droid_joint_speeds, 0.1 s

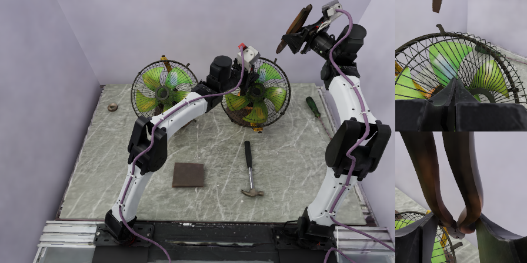R joints -8 112 106 18 -47 5, 572 -265 404, 77 62 14, 62 -79 7, 46. L joints -39 132 121 7 16 2, 499 -160 284, 56 -82 -6, -83 -56 -2, 0. Camera -162 24 872, 57 4 -82, 2 -100 -3

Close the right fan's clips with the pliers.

[-0.01, -0.01, -0.01, 0.00, -0.01, 0.00, 1.00, 0.00, 0.00, 0.02, -0.03, 0.00, 0.01, 1.00]
